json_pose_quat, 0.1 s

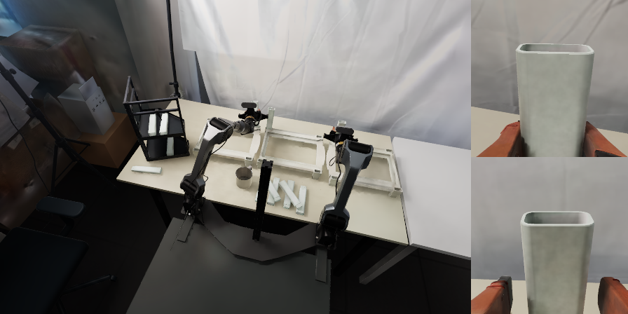R 538 -324 153, 99 2 -10, 2 -100 -2, 57. L 578 136 156, 97 -4 -24, 1 -98 18, 34. Camera -542 -38 1048, 64 17 -75, 25 -97 0
{"right": {"position": [0.538, -0.324, 0.153], "rotation": [0.012, -0.742, -0.002, -0.671], "gripper": 0.057}, "left": {"position": [0.578, 0.136, 0.156], "rotation": [0.068, 0.786, 0.058, 0.611], "gripper": 0.034}}

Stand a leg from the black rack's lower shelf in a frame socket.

{"right": {"position": [0.532, -0.329, 0.150], "rotation": [0.010, -0.744, 0.002, -0.668], "gripper": 0.058}, "left": {"position": [0.576, 0.145, 0.141], "rotation": [0.061, 0.793, 0.054, 0.604], "gripper": 0.000}}
